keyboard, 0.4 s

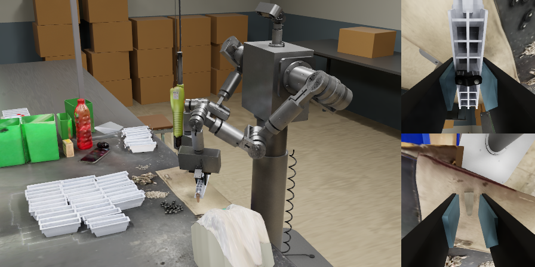R -54 836 1871, 0 100 0, 68 0 -73, 23. L 4 775 1598, 7 94 33, -97 -1 23, 24. Camera 871, 0 34 94, 100 0 0

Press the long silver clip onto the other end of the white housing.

R> d1 f5 w1 q1 x1 L> x10
